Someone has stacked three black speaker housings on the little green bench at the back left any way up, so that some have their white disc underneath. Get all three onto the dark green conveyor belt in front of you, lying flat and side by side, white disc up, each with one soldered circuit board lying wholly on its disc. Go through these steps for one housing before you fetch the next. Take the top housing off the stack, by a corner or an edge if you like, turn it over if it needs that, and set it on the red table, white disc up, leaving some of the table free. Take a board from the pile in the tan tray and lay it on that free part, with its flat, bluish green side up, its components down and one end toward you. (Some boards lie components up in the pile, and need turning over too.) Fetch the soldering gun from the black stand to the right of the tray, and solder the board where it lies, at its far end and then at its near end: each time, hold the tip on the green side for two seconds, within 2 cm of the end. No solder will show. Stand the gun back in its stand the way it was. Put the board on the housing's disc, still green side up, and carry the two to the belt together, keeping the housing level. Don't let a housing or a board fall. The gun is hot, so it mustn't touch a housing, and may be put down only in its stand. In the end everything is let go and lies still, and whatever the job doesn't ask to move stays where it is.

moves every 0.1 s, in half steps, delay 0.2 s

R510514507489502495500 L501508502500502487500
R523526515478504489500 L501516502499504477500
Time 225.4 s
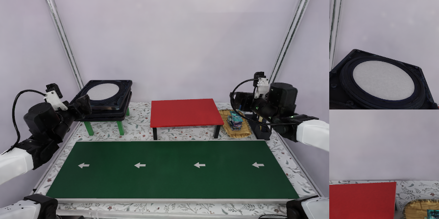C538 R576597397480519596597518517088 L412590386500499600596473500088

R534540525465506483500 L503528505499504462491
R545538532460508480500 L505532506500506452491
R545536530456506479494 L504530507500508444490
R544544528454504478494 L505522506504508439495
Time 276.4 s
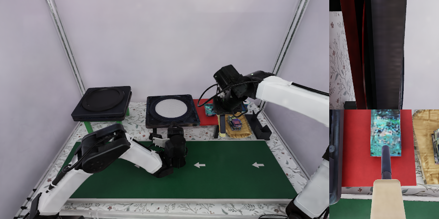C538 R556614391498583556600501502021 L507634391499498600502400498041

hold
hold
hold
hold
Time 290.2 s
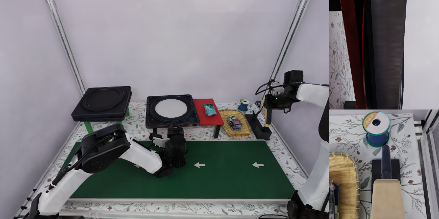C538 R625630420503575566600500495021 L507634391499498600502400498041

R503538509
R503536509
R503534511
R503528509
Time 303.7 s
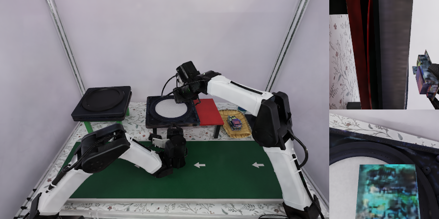C538 R514616422478570568595500531049 L507635390498499600503400499041

R473530486497486497500
R478526489499488498500
R480536490499490498500
R481538488499490498500
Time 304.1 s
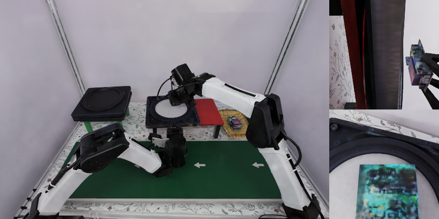C538 R509619421475571566593500536049 L506634390498499600502400499041

R482534490498492499500
R482520490500492500500
R481512492501492502500
R484518491502492501500
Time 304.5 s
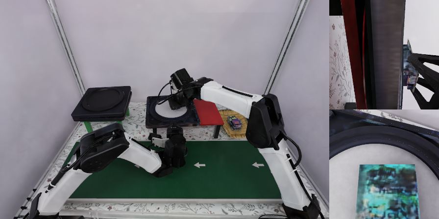C538 R509624420475572565593499536049 L506634390498499600502400499041

R484524489500492500500
R484520489500492500500
R484506491501492502500
R484504489501492502500
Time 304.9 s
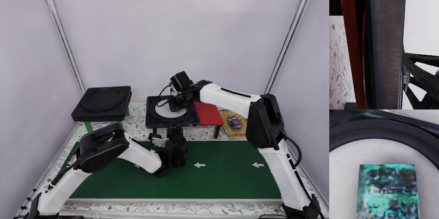C538 R509628421476572564593499536049 L506634390498499600502400499041

R487502488500492500500
R487502488500492500500
R488504486498492499500
R488504486498492499500
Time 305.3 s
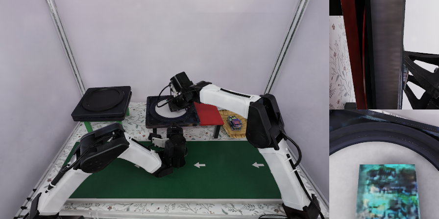C538 R509628421475571565593500536049 L506634390498499600502400499041

R489502486498492499500
R491502487498494499500
R493504488
R493504488
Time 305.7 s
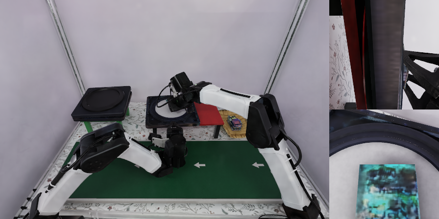C538 R508628421474571566593499537049 L506634390498499600502400499041

R493504488
R493504488
R495504488
R500504492
